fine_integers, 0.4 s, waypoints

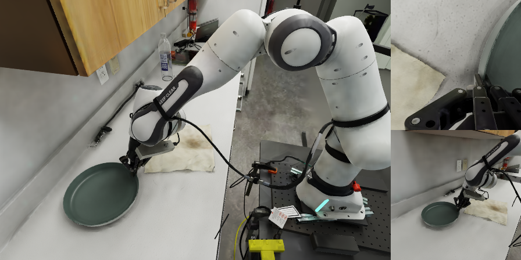R 680 94 218, 22 32 -92, 52 76 39, 4. Camera 341 520 870, 17 -73 -66, -97 -23 0
68028,9409,21816,8828,28384,5706,360

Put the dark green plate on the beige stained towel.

67340,8313,27185,8763,28414,5695,0
